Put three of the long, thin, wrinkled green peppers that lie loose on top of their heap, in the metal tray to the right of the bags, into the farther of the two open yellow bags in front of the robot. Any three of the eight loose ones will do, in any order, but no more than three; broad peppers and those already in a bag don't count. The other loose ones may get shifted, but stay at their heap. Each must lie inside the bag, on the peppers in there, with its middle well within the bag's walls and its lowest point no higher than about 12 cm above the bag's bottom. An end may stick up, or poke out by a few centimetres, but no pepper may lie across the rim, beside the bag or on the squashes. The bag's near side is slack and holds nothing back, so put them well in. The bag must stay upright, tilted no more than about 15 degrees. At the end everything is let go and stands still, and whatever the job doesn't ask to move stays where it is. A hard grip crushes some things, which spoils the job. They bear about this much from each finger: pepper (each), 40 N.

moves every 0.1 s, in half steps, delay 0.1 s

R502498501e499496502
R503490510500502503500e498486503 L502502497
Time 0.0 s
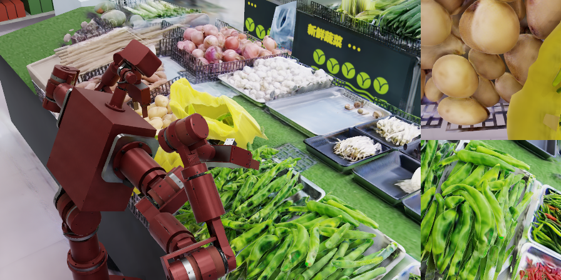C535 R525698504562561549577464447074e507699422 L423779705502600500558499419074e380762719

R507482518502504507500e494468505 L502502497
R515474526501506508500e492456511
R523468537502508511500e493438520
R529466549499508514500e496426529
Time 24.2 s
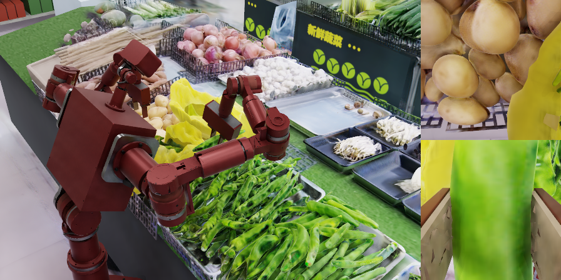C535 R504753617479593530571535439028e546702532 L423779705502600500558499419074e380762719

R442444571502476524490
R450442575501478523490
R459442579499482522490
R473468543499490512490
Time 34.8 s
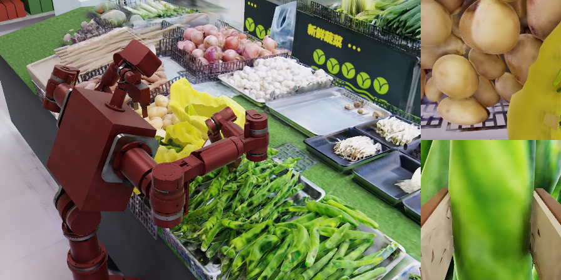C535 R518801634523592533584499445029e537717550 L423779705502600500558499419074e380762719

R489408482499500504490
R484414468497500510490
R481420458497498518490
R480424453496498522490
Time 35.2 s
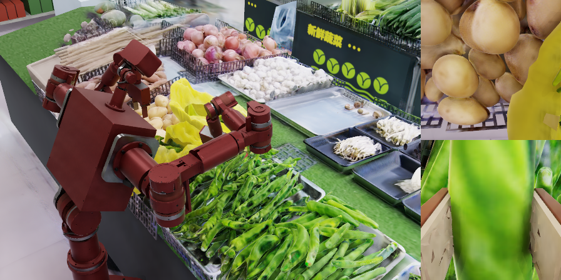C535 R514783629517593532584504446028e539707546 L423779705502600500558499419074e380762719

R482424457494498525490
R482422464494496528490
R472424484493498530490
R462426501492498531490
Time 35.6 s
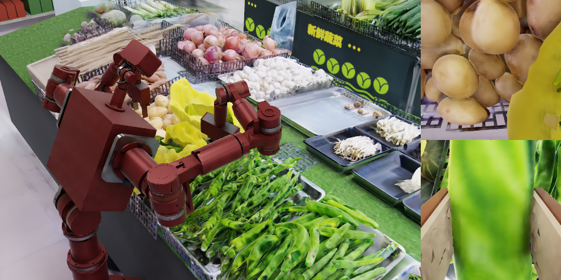C535 R509765620495596527582520446028e543702539 L423779705502600500558499419074e380762719

R446430515495496531490
R437434525494496528490
R432440534494496525490
R433446540494496525490
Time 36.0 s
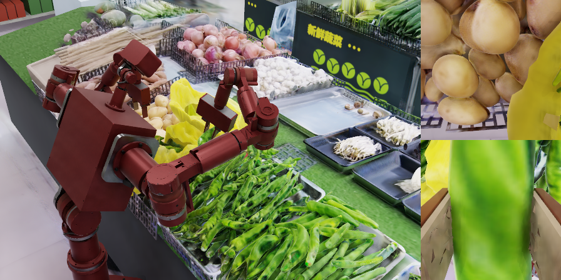C535 R498752624475594522578533447028e540701543 L423779705502600500558499419074e380762719

R459470525496498515490
R488494506
hold
hold
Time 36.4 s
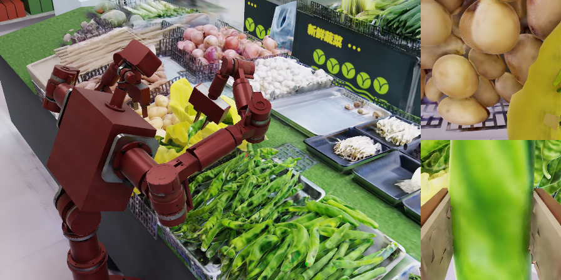C535 R490747629467592520576539448028e534700550 L423779705502600500558499419074e380762719

hold
R502502517502506501490e498502503
R506512559508520503490e487508518
R513522610514538505490e473516533
R522530641515552506490e461522546
R532536651518558506490e452526551
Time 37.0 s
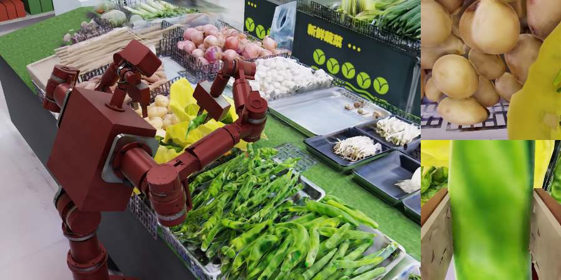C535 R493749645469589533562545436028e531702554 L423779705502600500558499419074e380762719

R540538644521556505490e453526547
R540534624519548504490e452522541
R533526589516536502490e461518533
R521514553510522500490e476512519
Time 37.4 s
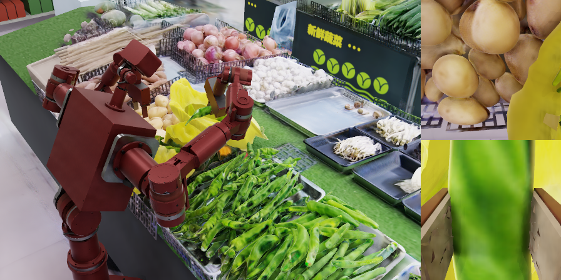C535 R502756674484582555531557424028e521707563 L423779705502600500558499419074e380762719

R507506518503508500490e490504507
hold
hold
hold
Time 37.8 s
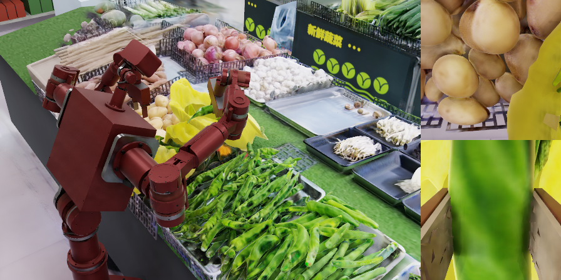C535 R504758678488580558526559424028e519708565 L423779705502600500558499419074e380762719

hold
R501510506506502499490
R504518511510504497490
R506524512508504496490
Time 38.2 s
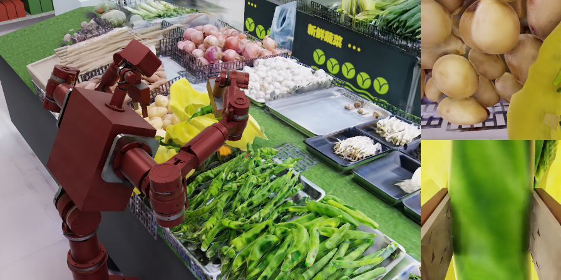C535 R503759679489579561526561425028e519709565 L423779705502600500558499419074e380762719

R503522512509504494490
R503522512511506496490
R505522514511506496490
R505522514510506497490
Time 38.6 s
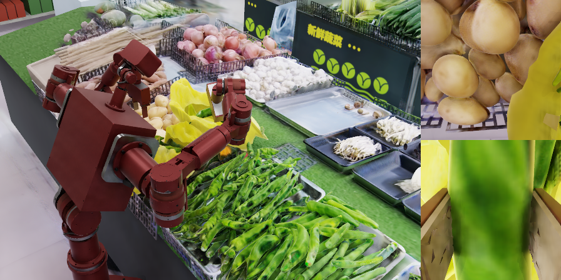C535 R504764682494574567525566429028e521712564 L423779705502600500558499419074e380762719

R505522514510506497490
R504522515508506499490
R504520515507508500490
R504520515506508502490
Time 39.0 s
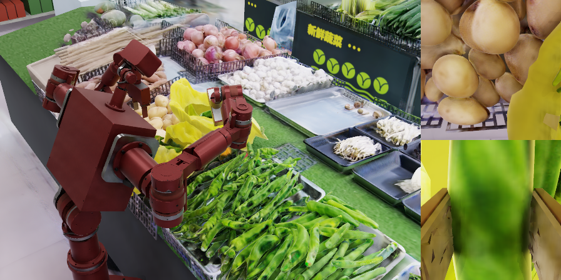C535 R506768685499569572522570432028e522716564 L423779705502600500558499419074e380762719

R502520517506508505490e494534505
R502520517504508508490e490536507
R502520517503508510490
R501520518503510512490
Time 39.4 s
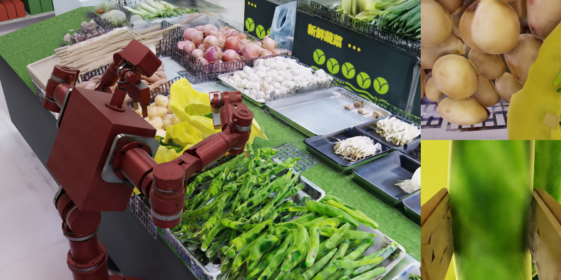C535 R507773689501567574514573434028e521722565 L423779705502600500558499419074e380762719

R501518518503510512490
R504518518503508512490
R503518520503508512490
R503518520503510510490
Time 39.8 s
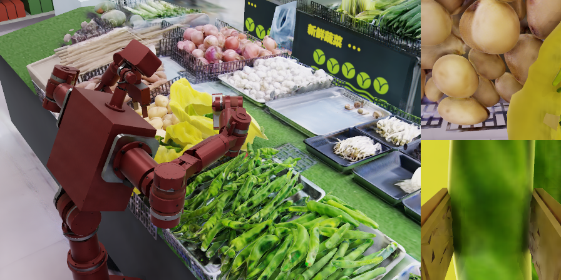C535 R508777693501565576503576435028e517725567 L423779705502600500558499419074e380762719

R500516520503510510490
R500516513504504505490
R499518504506500499490
R499520502
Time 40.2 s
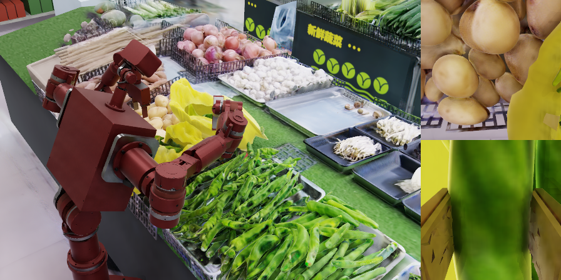C535 R508780697501563578495578438028e513729569 L423779705502600500558499419074e380762719

R502520501
R499510502500500500517e494518501
R499502502500500500517e497512500
R500500500500500500505
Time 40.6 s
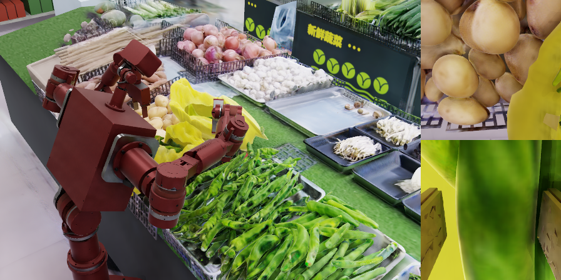C535 R508783697501562579495579439042e513732568 L423779705502600500558499419074e380762719

hold
hold
hold
R501476496492500487500
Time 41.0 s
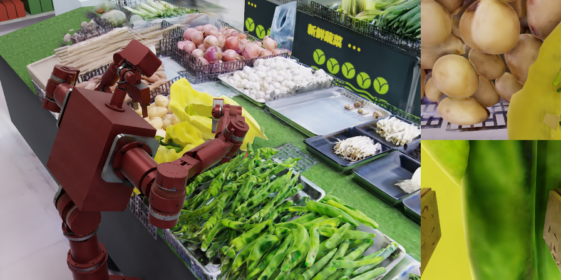C535 R508783697501561579496579439045e512730569 L423779705502600500558499419074e380762719

R503452490486498472500
R502440484482496467500
R502438481482498467500
R491436456487494478500
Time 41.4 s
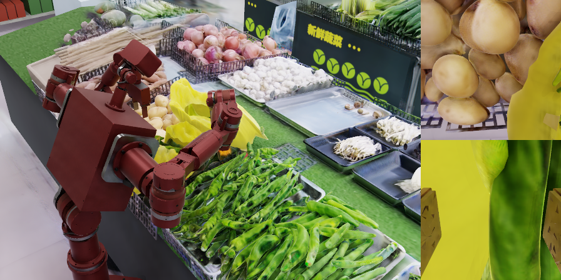C535 R509773694513568572511571430044e512721570 L423779705502600500558499419074e380762719

R480432430488492489500
R480436420491490498500e567450457
R476442418495488506500
R479444415494484505500
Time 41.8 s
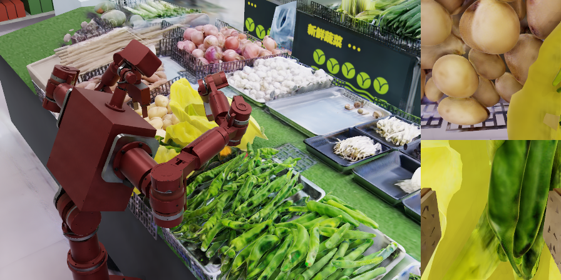C535 R502760680512573568521565427044e520713565 L423779705502600500558499419074e380762719

R482442414489482504500
R492446424484478498500
R500450430483474490500
R506454435482476487500
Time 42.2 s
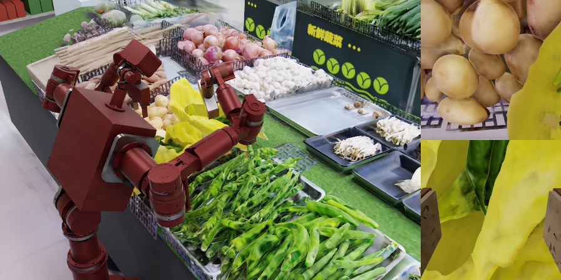C535 R499749662502579561532557424044e529705556 L423779705502600500558499419074e380762719

R510460443482478484500
R512460444480478483500
R513460442480476483500
R509476467489486492500
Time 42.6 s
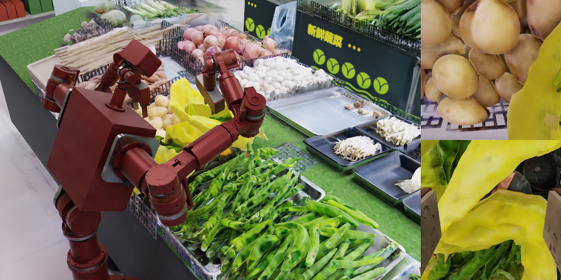C535 R501740649502587549553540425044e530697553 L423779705502600500558499419074e380762719

R503494492
hold
hold
hold
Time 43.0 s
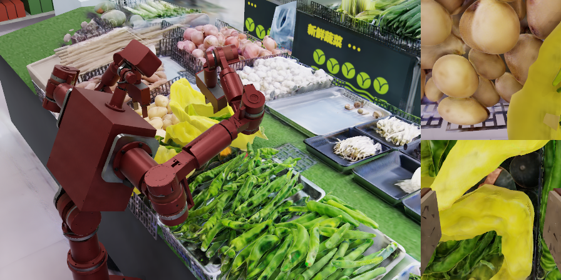C535 R502737646503589546557537426044e530694552 L423779705502600500558499419074e380762719

hold
hold
hold
hold
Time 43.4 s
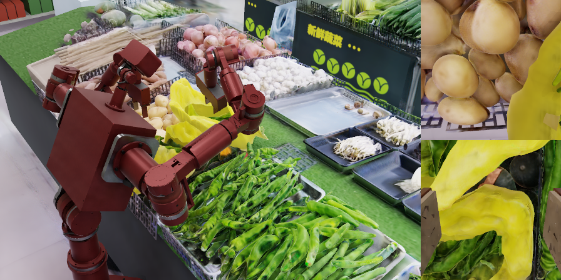C535 R502737646503589546557537426044e530694552 L423779705502600500558499419074e380762719

hold
hold
hold
hold
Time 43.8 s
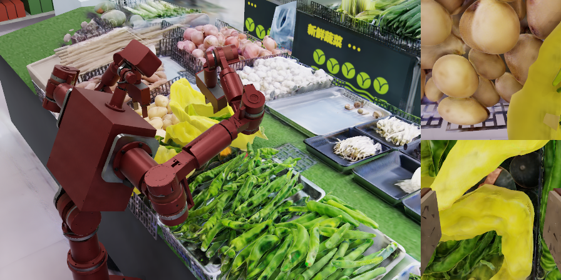C535 R502737646503589546557537426044e530694552 L423779705502600500558499419074e380762719

hold
hold
hold
hold
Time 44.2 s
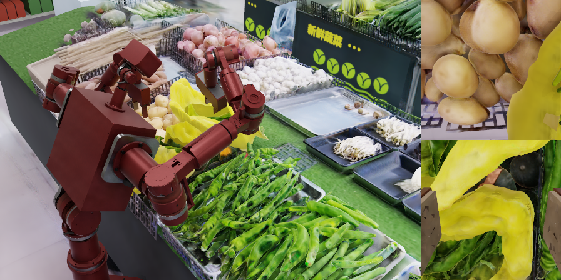C535 R502737646503589546557537426044e530694552 L423779705502600500558499419074e380762719

done
